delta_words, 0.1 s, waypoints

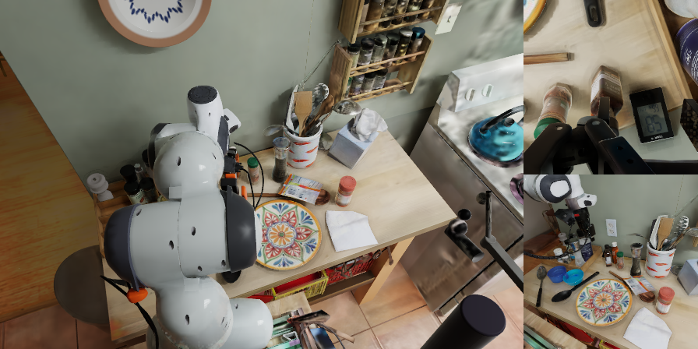R -149 902 736, -3 98 17, -99 -5 12, 58. Camera 1126, 0 79 61, 100 0 0

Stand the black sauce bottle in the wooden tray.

R right 22 down 23 away 72 tipaway 1 cw 1 tipright 2 close 1
